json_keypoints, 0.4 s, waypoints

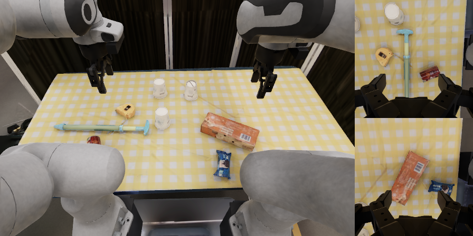R 333 -237 283, -4 0 -100, -100 -2 4, 74. L 327 252 298, -1 -2 -100, -100 -1 1, 85. Camera -196 -2 739, 65 3 -76, 4 -100 -1
{"right": {"points": [337.6, -237.0, 402.8, 380.1, -236.0, 281.2, 286.4, -238.0, 284.6]}, "left": {"points": [327.8, 254.1, 417.5, 274.4, 251.8, 297.9, 379.4, 252.6, 297.2]}}

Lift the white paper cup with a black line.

{"right": {"points": [442.2, -150.0, 335.8, 487.0, -149.0, 215.0, 393.1, -152.1, 216.7]}}
